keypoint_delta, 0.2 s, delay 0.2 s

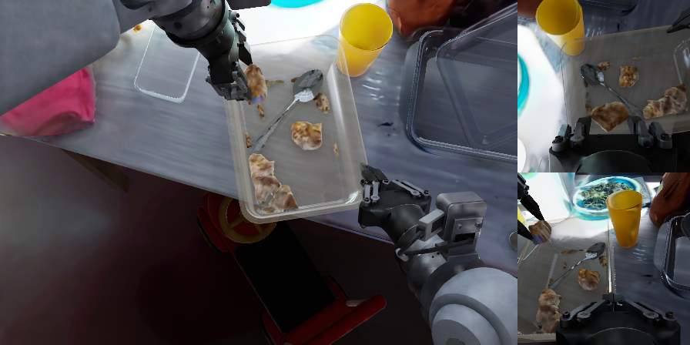R 141 731 178, -22 70 68, 98 16 15, 2. L -17 694 293, 28 96 0, 3 -1 -100, 52. Camera 811, 0 97 23, 100 0 0

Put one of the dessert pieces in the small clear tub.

R500500500504501501496499499 L446494536506501512492501502
